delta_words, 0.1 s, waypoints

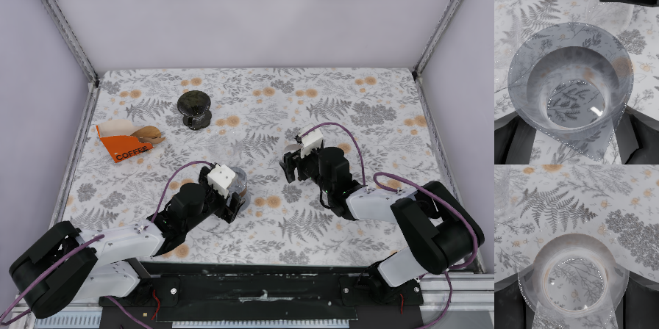R 112 863 509, -50 33 80, 85 -1 53, 69. L -59 863 404, 62 34 70, 74 3 -67, 73. Camera 953, -2 87 49, 100 2 0

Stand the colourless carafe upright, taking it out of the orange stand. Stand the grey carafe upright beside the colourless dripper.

R left 2 down 3 near 3 tipleft 1 close 18 L left 1 down 20 near 8 tipnear 1 cw 2 tipleft 1 close 23
